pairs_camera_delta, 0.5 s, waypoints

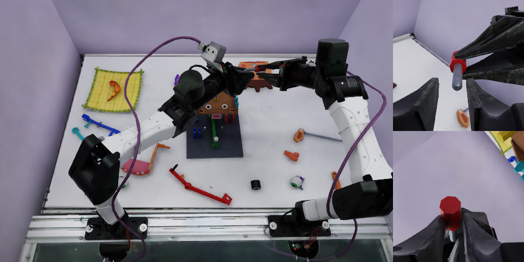R 191 -178 786, -60 -34 73, -2 91 41, 16. L 143 -167 776, 78 -61 14, 51 49 -71, 27. Camera 954, 1 -49 -87

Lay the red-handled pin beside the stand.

R: position x=+0 y=+0 z=+0 grip=-16 | L: position x=+11 y=-8 z=-5 rotation rx=+0.2 ry=+0.7 rz=-0.5 grip=-1
